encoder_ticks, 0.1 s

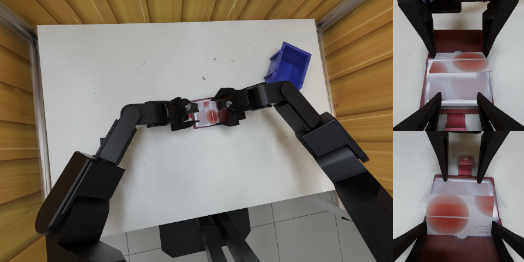R joints -38 21 48 -73 -38 61 48, 409 -21 32, -6 63 -77, 100 9 0, 84. L joints 36 -30 -52 73 31 -57 -16, 407 59 28, 2 -83 -56, -100 -3 0, 47. Camera 320 148 612, 4 -15 -99, -12 -98 14
1617,2287,2590,1220,1620,2747,2593,84,2454,1703,1457,2878,2401,1402,1867,47

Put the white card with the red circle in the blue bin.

1621,2302,2580,1214,1617,2746,2587,79,2456,1697,1458,2878,2402,1400,1867,47
